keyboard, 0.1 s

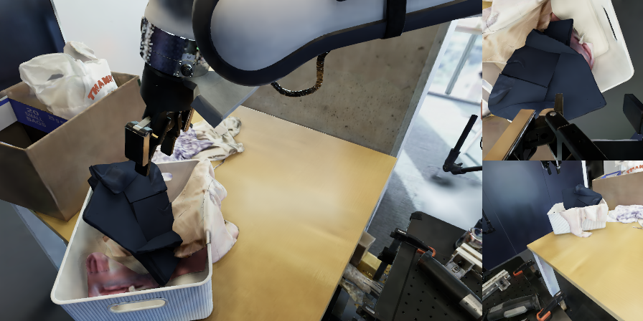R -139 303 381, -32 95 0, -36 -12 -93, 64. Camera 689, 0 63 78, 100 0 0

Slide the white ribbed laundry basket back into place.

> s2 q1
